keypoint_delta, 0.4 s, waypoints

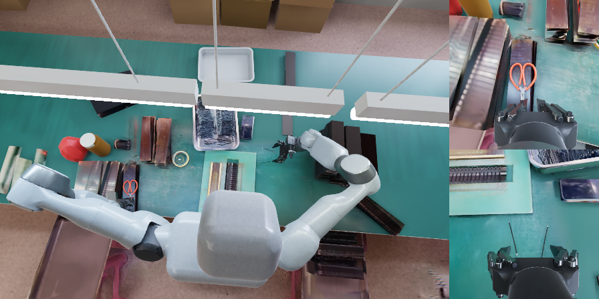R 285 1352 433, -41 91 4, 9 0 100, 84. L -472 1283 172, -5 94 34, 99 0 14, 21. Camera 1386, 1 95 32, 100 -1 0

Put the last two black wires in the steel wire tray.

R493527499497499504497501495 L500500500505500501496500499
